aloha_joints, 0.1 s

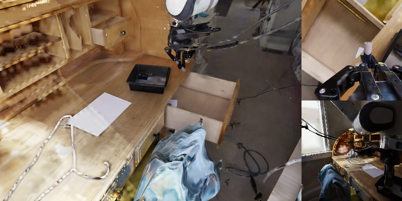R joints 8 26 -13 -109 3 131 30, 604 -53 105, -8 -5 -100, 57 81 -9, 13. Camera 148 613 525, 55 -58 -60, -73 -69 0
[0.144, 0.451, -0.231, -1.909, 0.059, 2.293, 0.531, 0.15]

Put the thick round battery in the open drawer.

[0.119, 0.339, -0.234, -2.074, 0.034, 2.393, 0.400, 0.00]
